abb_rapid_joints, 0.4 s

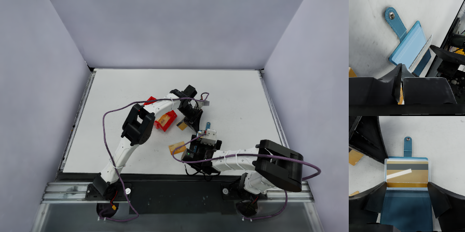R joints 66 87 31 -16 66 68, 224 -146 36, 88 -25 -40, -26 -97 4, 84. L joints -41 145 121 -51 46 -3, 299 -115 28, -33 -66 -67, -56 -44 71, 0. Camera -110 8 857, 51 0 -86, 0 -100 0
T_ROB_R: MoveAbsJ [65.5,87.4,31.1,-16.2,65.6,68.0], vmax, fine, tool0;
T_ROB_R: g_MoveTo 84.2;
T_ROB_L: MoveAbsJ [-41.1,144.7,120.9,-51.1,46.2,-3.2], vmax, fine, tool0;
T_ROB_L: g_MoveTo 0.0;

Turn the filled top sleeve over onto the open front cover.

T_ROB_R: MoveAbsJ [65.5,87.4,31.1,-16.1,65.6,68.0], vmax, fine, tool0;
T_ROB_R: g_MoveTo 72.6;
T_ROB_L: MoveAbsJ [-41.8,145.2,121.9,-50.5,45.4,-3.8], vmax, fine, tool0;
